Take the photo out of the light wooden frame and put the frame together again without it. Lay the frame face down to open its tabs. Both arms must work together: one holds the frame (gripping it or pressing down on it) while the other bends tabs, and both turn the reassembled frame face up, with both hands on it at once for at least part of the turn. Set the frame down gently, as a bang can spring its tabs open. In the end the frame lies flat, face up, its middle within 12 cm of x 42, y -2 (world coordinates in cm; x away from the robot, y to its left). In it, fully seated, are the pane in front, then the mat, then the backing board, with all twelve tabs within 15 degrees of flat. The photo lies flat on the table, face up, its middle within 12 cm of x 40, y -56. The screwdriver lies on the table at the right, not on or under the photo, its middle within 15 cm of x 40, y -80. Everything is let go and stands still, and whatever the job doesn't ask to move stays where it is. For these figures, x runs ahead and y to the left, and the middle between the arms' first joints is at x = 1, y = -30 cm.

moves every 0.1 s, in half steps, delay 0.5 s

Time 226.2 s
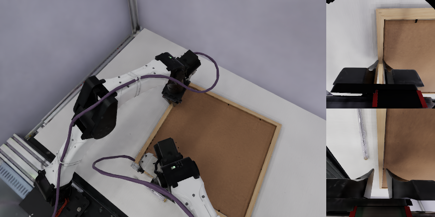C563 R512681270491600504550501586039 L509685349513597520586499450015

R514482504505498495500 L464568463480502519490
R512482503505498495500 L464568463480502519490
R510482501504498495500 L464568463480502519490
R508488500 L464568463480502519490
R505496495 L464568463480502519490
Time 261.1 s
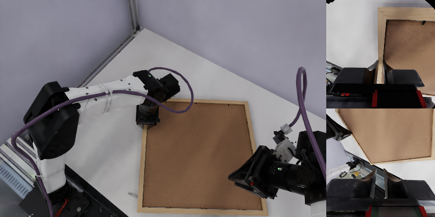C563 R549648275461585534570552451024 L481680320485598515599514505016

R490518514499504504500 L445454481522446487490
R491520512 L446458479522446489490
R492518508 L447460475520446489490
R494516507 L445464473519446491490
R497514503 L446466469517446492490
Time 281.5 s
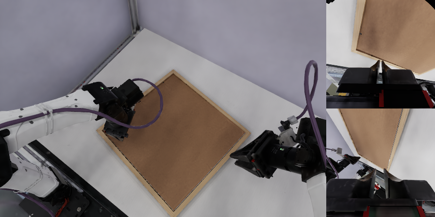C563 R555652288459582540558557442026 L463674310504599509593500462008

L513490549503556497500
L512492549503556497500
L513492549503554497500
L513492549503554497500
L515494550503556497500
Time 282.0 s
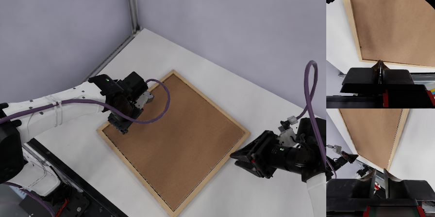C563 R555652288459582540558557442026 L465674316508600506571499430000

L513494549504556495500
L513494549504556495500
L512494549504556495500
L513494549504554495500
L513496549504554495500
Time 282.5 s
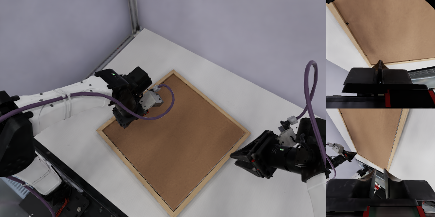C563 R555652288459582540558557442026 L467674322508600503542499409000

L513496549503556497500
L513498549503556497500
L514496547503556497500
L512498547502556494500
R496524501 L512496547502554494500
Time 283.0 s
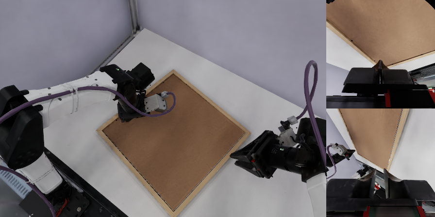C563 R555652288459582540558557442026 L468675328509600501508500400000

R491550504500502500500 L512496547502554494500
R486570506502504499500 L512496547501556496500
R485568517507506498500 L511498544501556496500
R493536527512506495500 L507498535501540496500
R491522533514504495500 L506498533499536496500
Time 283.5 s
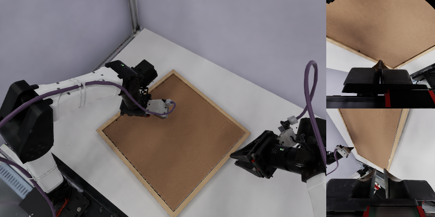C563 R555654287459582539558557442026 L470676334509600498473501404000

R489518534516504496500 L504498530499532496500
R484528527511504497500 L506498531499532496500
R486520519507504498500 L503498526499522496500
R487512523509502498500 L502500521500518494500
R489510524509502498500 L503500519500514494500
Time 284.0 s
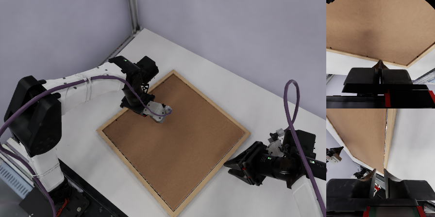C563 R554667286460583537557555438026 L472677339508600497447502415000

R488516520507502498500 L501502519500512494500
R486518515 L500504516498510493500
R488516515 L498506514498510493500
R488516515 L496508514497508495500
R489516516 L497510512497508495500
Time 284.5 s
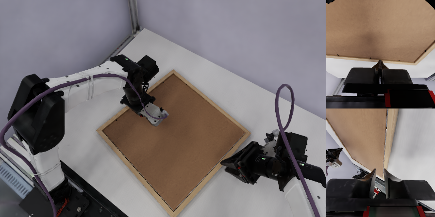C563 R553672287461583540556556439026 L473678341507600496432502427000

R488512515 L497510512497506495500
R488506513 L495510511497502495500
R488500513 L495510511497498495500
R491498512 L495508511495496495500
R491496512 L495506511495494495500
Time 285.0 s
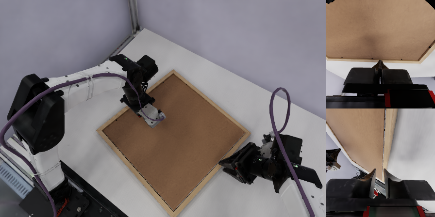C563 R552676288462583541556556439026 L473678342508600496426503433000

R491496512 L495506511497494495500
R491498510 L495506509497494497500
R494498507 L500504506
R498498506 L504502501
L503498503
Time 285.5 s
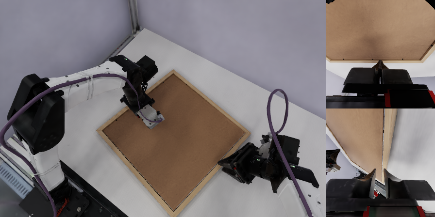C563 R552677288462583542556556439026 L473678342509599495424503435000

L503494503
L503492505
L503492505
L503492505
L501494502
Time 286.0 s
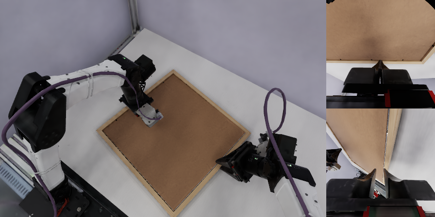C563 R551677289462582542556557440026 L472680343509599493425502433000

hold
hold
hold
L499506498499494502500
L502512494499488504500
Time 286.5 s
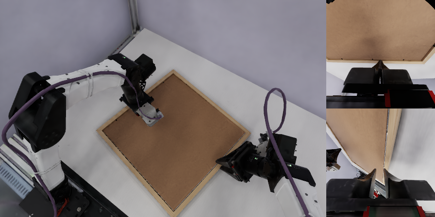C563 R551677289462582542556557440026 L473679344510599494425503433000

L502520494498488506500
L501528496496490505500
L501526498496494505500
L500526500498498506500
L502522499
L504520501499500504500
L502522501
L500524500
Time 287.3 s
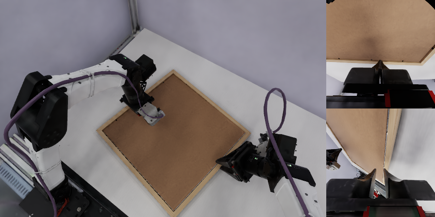C563 R551677289462582542556557440026 L473682343509599492429501429000

L502522499
L502516499
L503514497
L499514496
L498514493
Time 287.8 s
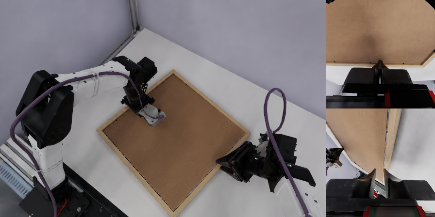C563 R551677289462582542556557440026 L473685343508599491430499429000

L498514493
L498512493
L497512495
L495512495
L495512495
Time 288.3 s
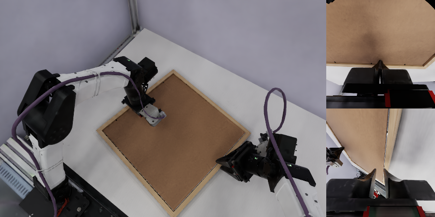C563 R551677290462582542556557440026 L473685344508599491430500429000

L495512495
L495510495
L495510495
L495510495
L488510499496500507500
L478508504495500511500
L472506511497500512500
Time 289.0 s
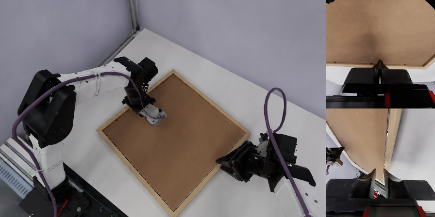C563 R551677290462582542556557440026 L473685344508599492430500429000

L468506518499500512500
L468506520501500511500
L467506522501498511500
L464504525501498511500
L462504527501498511500
L462504527502500509500
L464504525502500509500
L465504523502502509500
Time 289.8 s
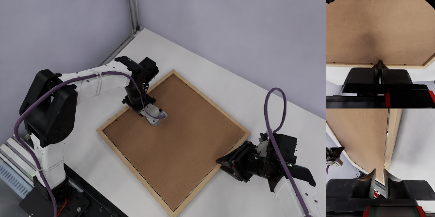C563 R551677290462582542556557440026 L473685344507599491430498428000

L466504524502500509500
L466504524502500509500
L467504522502500509500
L468504520502500509500
L468504520502498509500
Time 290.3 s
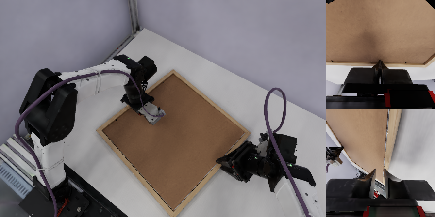C563 R551677290462582542556557440026 L471685346506600492430498428000

L469504521502498509500
L469504521502498509500
L469504521502498509500
L469504521502498509500
L469504521502498509500
L464524509495498511500
L459542497488498513500
L459542497488498513500
L454556487483498516500
L451566480481498518500
L450570478478498519500
L447576473476498520500
L444582468473498522500
L441586465473498522500
L440590463471498521500
L438592460471498523500
L439592458471498523500
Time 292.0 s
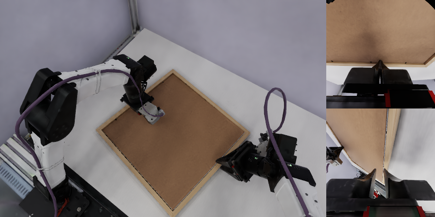C563 R551677290462582542556557440026 L471685346505599491430497429000

L437592458469498523500
L437592456469498523500
L437592456469498523500
L437592456469498523500
L437592456471498523500
L437592456471498523500
L437592456469498523500
L437592456469498523500
L437592456469498523500
L437592456469498523500
L437592456471498523500
L437592456471498523500
L437592456471498523500
L437594456469498523500
L437594456469498523500
L437594456469498523500
L437594456469498523500
L436602453469498523500
L436604453469498523500
L437606452469498523500
L437608452469498523500
L437610452469498523500
L437610452469498523500
L437610452469498523500
L437610452469498523500
L437612452469498523500
L437612452469498523500
L437612452469498523500
L437612452469498523500
L437612452469498523500
L437612452469498523500
L437612452469498523500
L437614452469498523500
L437614452469498523500
L437614452469498523500
L437614452469498523500
L437614452469498523500
L437614452469498523500
L437614450469498523500
R501508513499502502500 L437614452469498523500
R499516525 L437614452469498523500
R499516525498502501500 L437614452469498523500
R497512518 L437614452469498523500
R498504508 L437614452469498523500
R501496504 L437614452469498523500
L437614450469498523500
R501506502 L437614452469498523500
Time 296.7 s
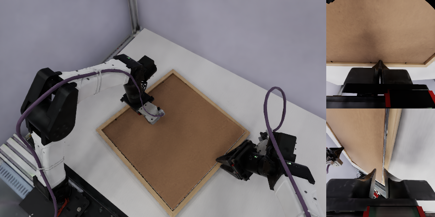C563 R551679292462583541556556439026 L471685346505599491430497429000

R501516502498500501500 L437614452469498523500
R501516502 L437614450469498523500
R501522502 L437614450469498523500
R502520501 L437614450469498523500
R501514502 L437614452469498523500
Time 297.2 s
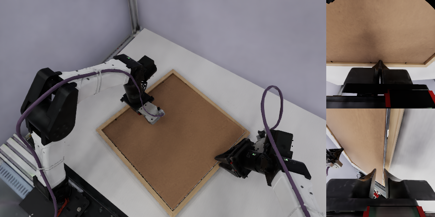C563 R550679293461582541556557439026 L471685346505599491430497429000

R501516502500498500500 L437614450469498523500
R501520502 L437614450469498523500
R501522502 L437614450469498523500
R501520504 L437614452469498523500
R503516505 L437614452469498523500
